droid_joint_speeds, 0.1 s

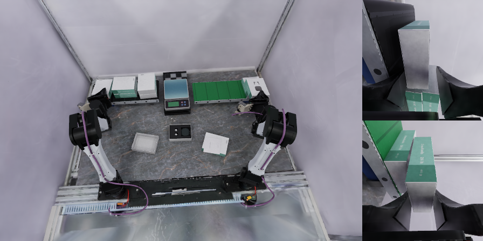R joints -24 110 33 72 -26 -91, 441 -453 130, 100 4 -7, 7 -2 100, 36. L joints 14 120 52 60 -5 -87, 531 415 108, 94 32 -15, 16 0 99, 52. Camera -175 2 968, 50 -2 -87, -6 -100 -2

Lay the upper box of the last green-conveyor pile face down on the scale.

[0.35, -0.39, -0.12, -0.25, 0.35, 0.65, 1.00, -0.02, -0.57, -0.45, -0.42, -0.02, 0.00, 0.37]
